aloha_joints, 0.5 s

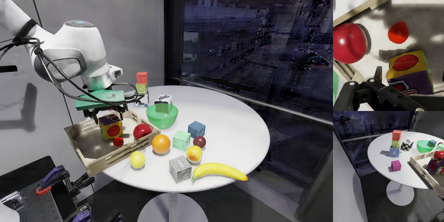R joints 12 -16 -5 -161 17 154 -67, 405 67 111, 15 16 -98, -86 51 -5, 88. Camera 178 -490 459, 60 64 -48, 72 -69 -1
[0.203, -0.282, -0.079, -2.808, 0.297, 2.689, -1.161, 1.00]

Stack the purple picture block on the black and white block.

[0.206, -0.161, 0.031, -2.623, 0.097, 2.511, -1.145, 1.00]
